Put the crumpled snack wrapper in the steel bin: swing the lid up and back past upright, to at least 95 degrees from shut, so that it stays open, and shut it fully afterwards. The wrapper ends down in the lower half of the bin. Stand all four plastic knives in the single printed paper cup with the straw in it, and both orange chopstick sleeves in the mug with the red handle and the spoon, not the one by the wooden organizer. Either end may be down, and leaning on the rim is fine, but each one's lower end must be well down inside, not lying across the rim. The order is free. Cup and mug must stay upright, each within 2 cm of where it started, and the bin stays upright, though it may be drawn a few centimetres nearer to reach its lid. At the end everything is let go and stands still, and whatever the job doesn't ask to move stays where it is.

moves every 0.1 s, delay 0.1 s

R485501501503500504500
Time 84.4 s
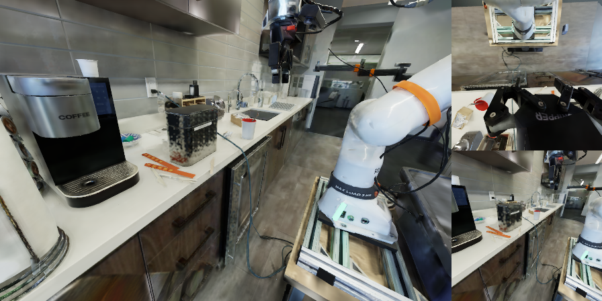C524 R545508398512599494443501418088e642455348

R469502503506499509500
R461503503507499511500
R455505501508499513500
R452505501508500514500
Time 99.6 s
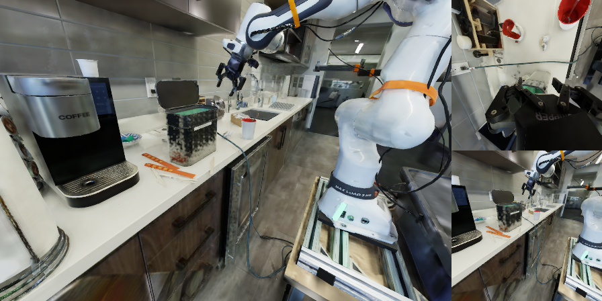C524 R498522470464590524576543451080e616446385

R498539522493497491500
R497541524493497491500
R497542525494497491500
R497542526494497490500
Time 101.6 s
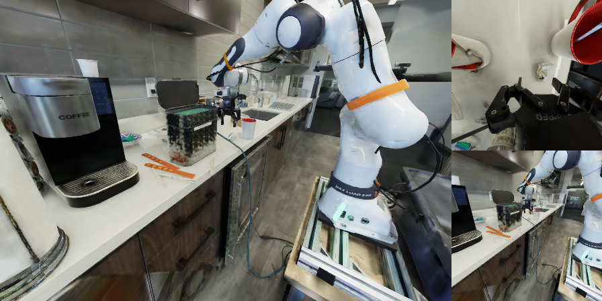C524 R507573496503600502584499446080e557466395

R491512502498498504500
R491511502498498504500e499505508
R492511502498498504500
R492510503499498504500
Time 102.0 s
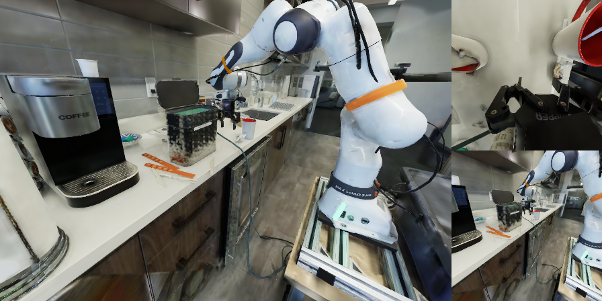C524 R507576496503600501584498446080e556467397

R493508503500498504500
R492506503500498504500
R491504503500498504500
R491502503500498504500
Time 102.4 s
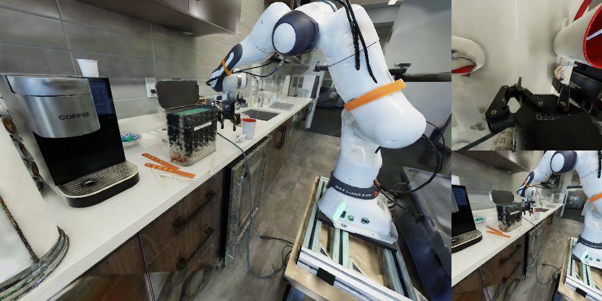C524 R507578496504600500584497445080e555468398

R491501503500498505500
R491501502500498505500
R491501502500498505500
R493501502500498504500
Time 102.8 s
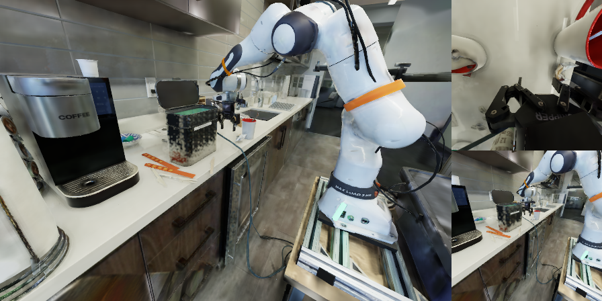C524 R507578497503600500584498446080e555468398

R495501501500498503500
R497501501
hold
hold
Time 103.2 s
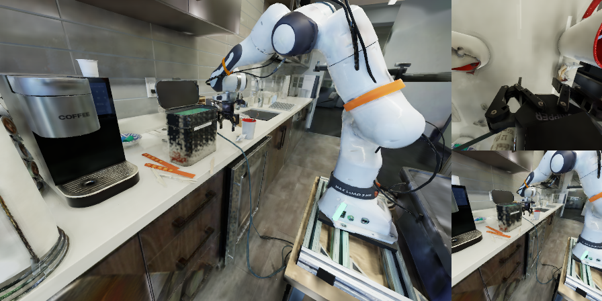C524 R505578497500600500585500447080e555468398

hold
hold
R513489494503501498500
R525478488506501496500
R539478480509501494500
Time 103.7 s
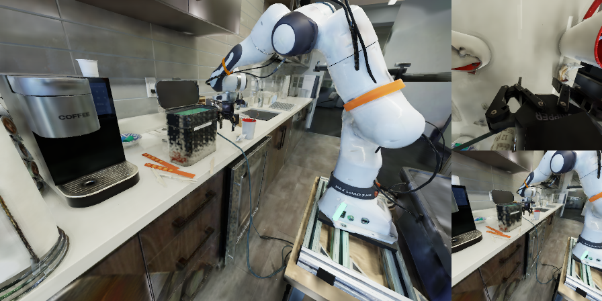C524 R506578498500600501585501448080e556468398

R548480471510501493500
R551487463510501493500
R541493465507501496500
R536506466505501497500e538472483
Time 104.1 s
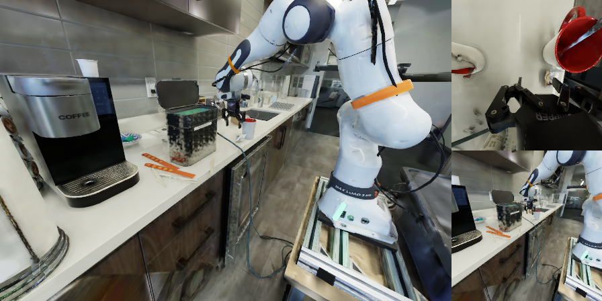C524 R516573496508599513586500448080e561461391

R534516470504502498500
R527525477503502498500
R519530482
R511530487
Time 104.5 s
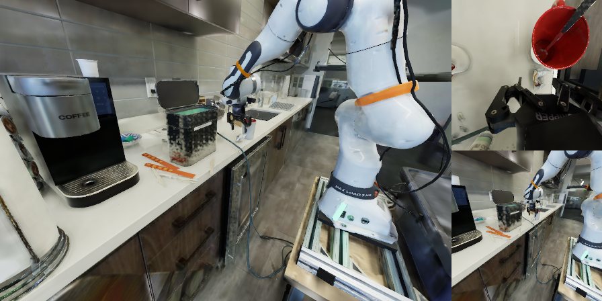C524 R524578490511598517585500448080e566457387

R506530491
R503522495
R503514498
R503506499500501500460
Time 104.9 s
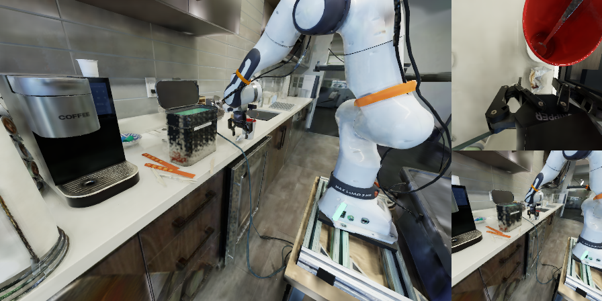C524 R525585488511598518585500448080e564458388

R502502498500501501460
R502500498500501501460
R502500498500501501460
R502501497500500501460
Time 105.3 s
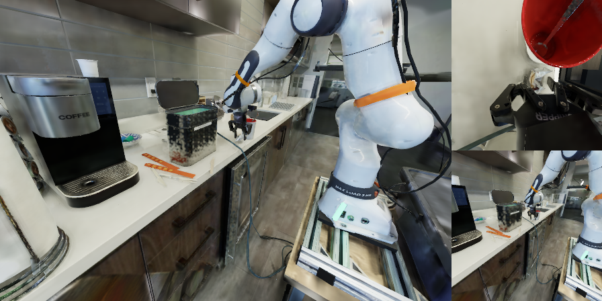C524 R526586488511598518585500448053e563459388

R501500497500500501460
R501500497500500500462
R500499496499500500468
R500499496499500500470
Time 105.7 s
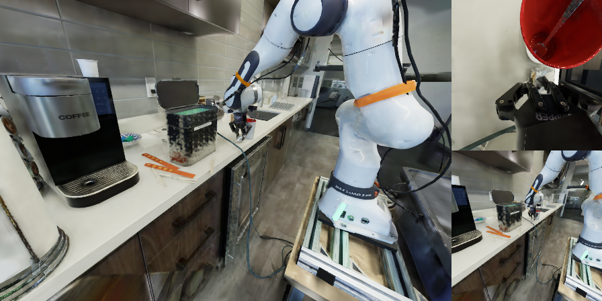C524 R526587488511598518585500447031e563459388

R500500496499500500470
R500500496499500500470
R500500497
R500500498
hold
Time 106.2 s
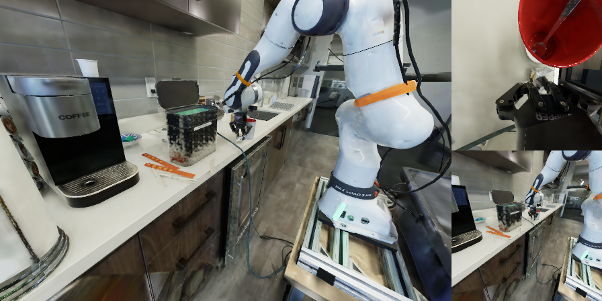C524 R526587488510598518585501447030e564458388

hold
R500482499
R500465499
R501448500
R501436502
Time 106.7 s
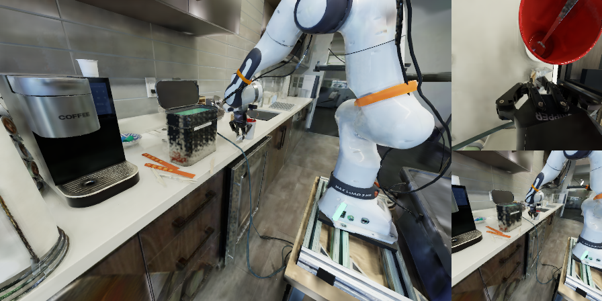C524 R526583487511598518585500448030e566457387

R501450502
R502467503e527488501
R503484503e515494502
R504492505
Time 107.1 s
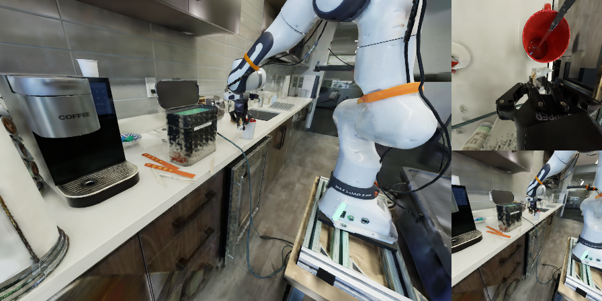C524 R525570486509598517585501448030e575452386

R503496505502501498490
R503497505502501498490
R502497505
R501497504
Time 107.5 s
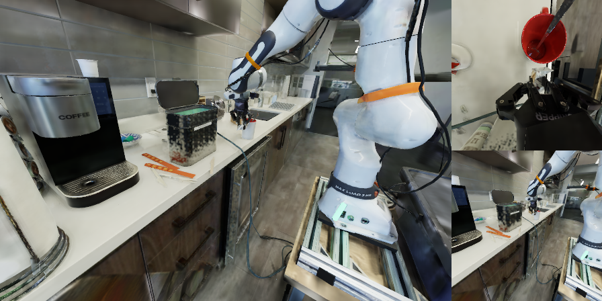C524 R526570486510598517585500448030e576451386

R500497503
R499497503
R499498502
hold
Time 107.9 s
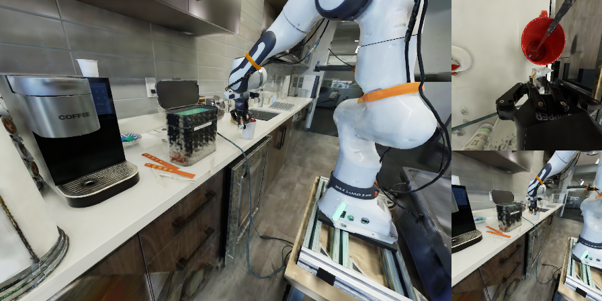C524 R526569487511598518585501447030e576451386

hold
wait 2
R494480489500500502490
R489460478501499505490
R483441467501499508490
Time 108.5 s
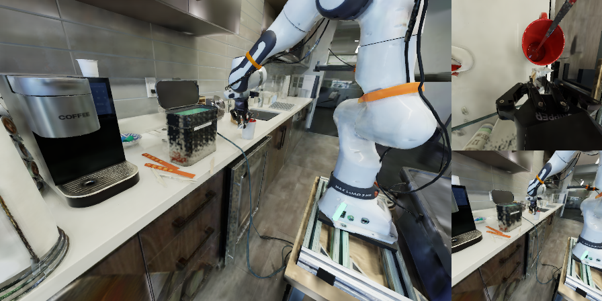C524 R526567487512597519585500447029e579450387

R480432458499499512490
R481430453498498514490
R483432452497498515490
R483435451498498514490
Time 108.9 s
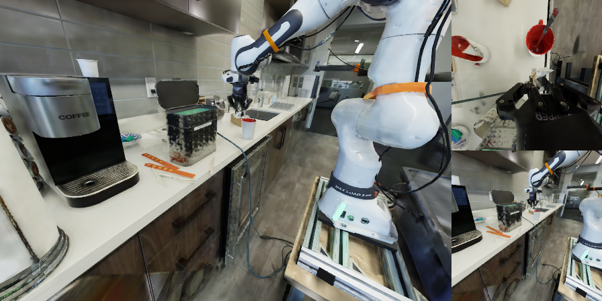C524 R520547479505597523585508448029e599446387

R483438451498497513490
R482442452499497512490
R481446454499497511490
R476456456500498510490
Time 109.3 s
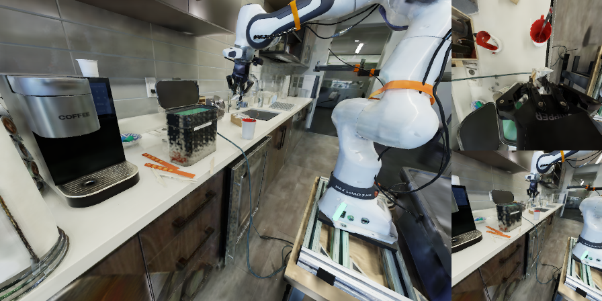C524 R514525467492597523584519450030e620447389

R472464458500498510490
R467479461501498509490
R463490464501498508490
R467500471500498507490
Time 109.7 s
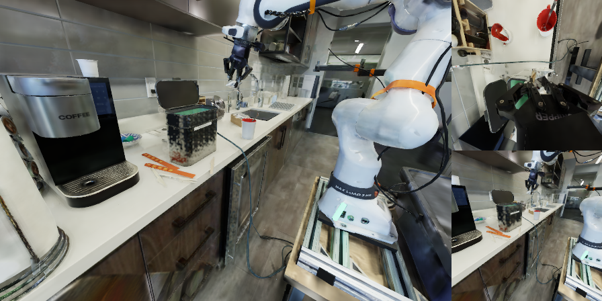C524 R507511456480595524582529451030e627448388

R462510472500497508490
R458517472500497509490
R457521472500497508490
R455526471500497508490
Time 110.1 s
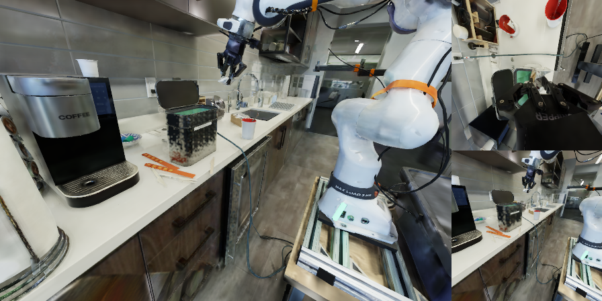C524 R498509449473593526580537453029e627448387

R452529472500497508490
R450532473500497509490
R461528479500498506490
R461530479500498506490
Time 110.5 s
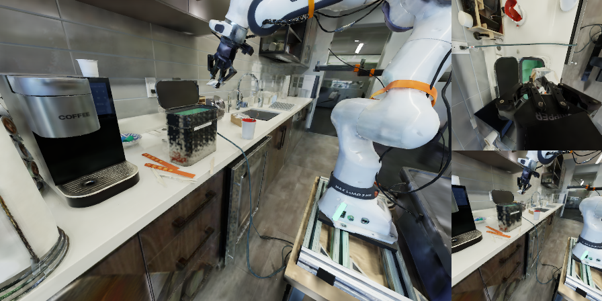C524 R486513442464589527577545455029e623447387

R459531479500498507490
R457532478500498507490
R459540481500499506490
R464543486500499504490
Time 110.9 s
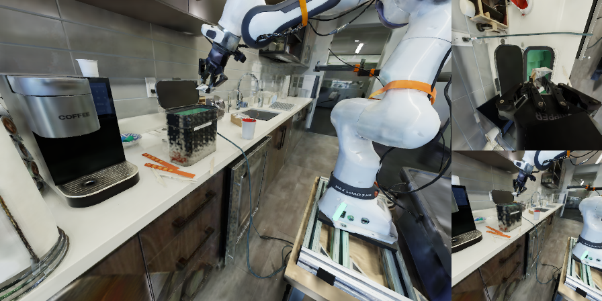C524 R477517437457586527575551457029e617446386

R471541491500499503490
R478540496
R483536498
R487533499
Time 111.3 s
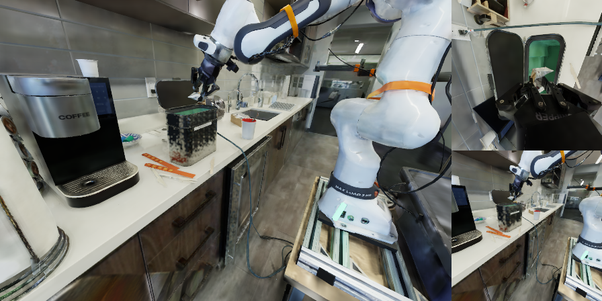C524 R470525435455585528574553458029e609445385

R489530499
R490527498
R491525498
R492524497
